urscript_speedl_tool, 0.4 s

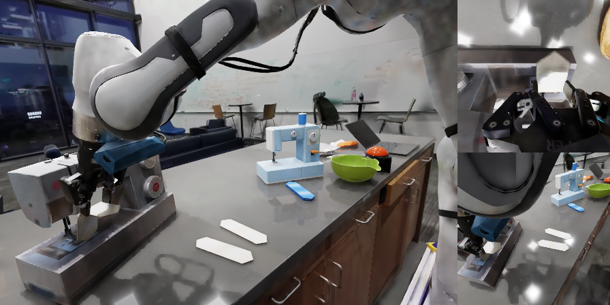R -307 216 447, -32 94 13, -38 0 -93, 49. Camera 414, -2 25 97, 100 7 0

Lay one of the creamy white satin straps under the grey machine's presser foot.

speedl(in_tool([0.075, 0.002, 0.105, 0.00, 0.00, 0.00]), a=5)
rq_move(228)
